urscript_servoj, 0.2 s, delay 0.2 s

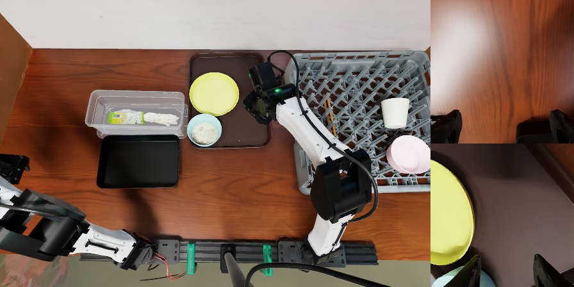R joints 23 114 92 -46 1 63, 437 -82 118, 35 13 -93, -60 -73 -33, 37. L joints 59 106 101 -79 -3 -26, 183 572 183, 0 12 -99, 100 -8 -1, 64. Camera 38 35 903, 34 1 -94, 1 -100 -1
servoj([0.4039, 1.9896, 1.6097, -0.8058, 0.0111, 1.1049]) # right
rq_move(150) # right
servoj([1.0328, 1.8578, 1.7557, -1.3833, -0.0525, -0.4499]) # left
rq_move(74) # left

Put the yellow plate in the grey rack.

servoj([0.4830, 2.0693, 1.6869, -0.7500, 0.0404, 1.2800]) # right
rq_move(147) # right
rq_move(72) # left
